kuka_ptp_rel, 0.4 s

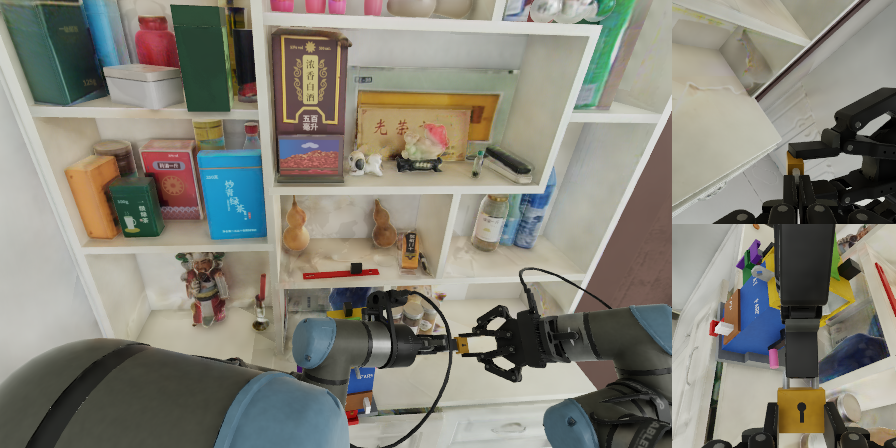R joints -78 -66 -146 -14 122 -79, 383 -215 259, 48 66 -58, 78 -1 62, 32. L joints -108 -99 -132 15 39 -20, 378 -174 269, 26 -90 -35, -56 -43 71, 5. Camera -95 108 817, 86 -9 -50, -8 -100 3

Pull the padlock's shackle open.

R: GRIP(0.4)
L: PTP_REL {A1 0.61, A2 0.98, A3 -0.68, A4 -0.74, A5 -0.46, A6 0.58}
L: GRIP(0.3)
